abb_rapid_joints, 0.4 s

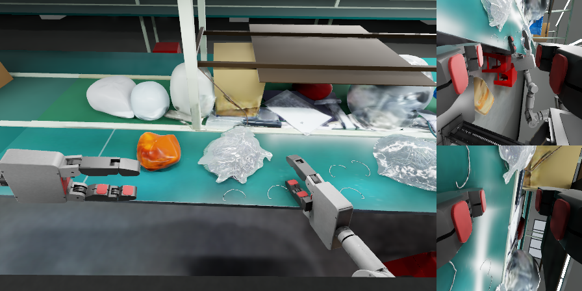R joints 75 -112 84 103 8 -20 53, 635 -289 70, 94 18 -30, 28 12 95, 106. L joints -94 -48 82 -96 -111 86 -16, 494 261 208, 19 -93 -33, 1 -33 94, 106. Torso joints 540. Base. Head 0 46. Camera 137 1 741, 69 0 -72, 1 -100 0
T_ROB_R: MoveAbsJ [75.2,-112.1,84.2,103.1,7.8,-20.3,53.4], vmax, fine, tool0;
T_ROB_R: g_MoveTo 105.7;
T_ROB_L: MoveAbsJ [-94.3,-48.1,81.9,-95.7,-110.8,85.9,-15.8], vmax, fine, tool0;
T_ROB_L: g_MoveTo 106.0;
Set_torso [540.5];
Set_base [0.0,0.0,0.0];
Set_head [0.0,45.8];

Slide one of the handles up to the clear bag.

T_ROB_R: MoveAbsJ [74.4,-111.1,81.8,102.2,2.4,-18.4,59.4], vmax, fine, tool0;
T_ROB_R: g_MoveTo 105.9;
